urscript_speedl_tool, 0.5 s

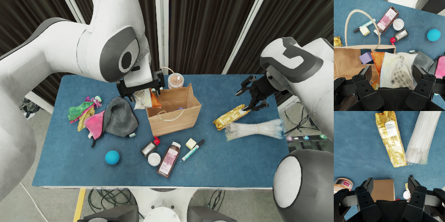R 305 705 345, -45 89 -8, 21 2 -98, 62. L -80 538 285, 6 99 -13, -96 3 -26, 72. Camera 885, -2 92 39, 100 2 0

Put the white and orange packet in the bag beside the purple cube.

speedl(in_tool([0.076, 0.011, 0.020, -0.19, -0.12, -0.23]), a=5) # right
rq_move(70) # right
speedl(in_tool([-0.005, -0.080, 0.003, -0.01, -0.10, 0.02]), a=5) # left
rq_move(157) # left
